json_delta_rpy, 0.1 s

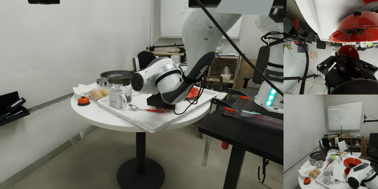R 422 73 123, 8 -95 -31, 99 11 -8, 9. Camera -42 846 408, 63 -69 -35, -74 -67 0

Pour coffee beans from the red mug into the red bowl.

{"arm": {"position": {"x": 0.0, "y": -2.6, "z": 0.8}, "rotation": {"roll": 3.3, "pitch": -0.3, "yaw": 0.2}, "grip": 0.00}}
